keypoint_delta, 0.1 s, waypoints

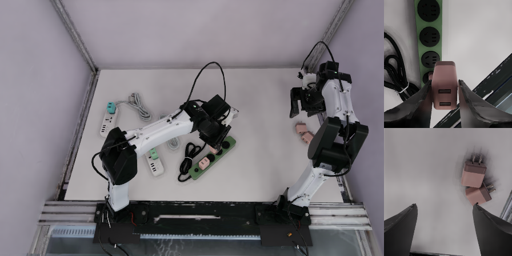R 426 808 524, -7 95 31, 100 4 8, 66. L 70 804 382, 43 90 11, 67 -24 -71, 26. Camera 945, -2 87 49, 100 3 0

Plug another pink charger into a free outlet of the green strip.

R529513512504508485514505474 L507512494463514536498497500
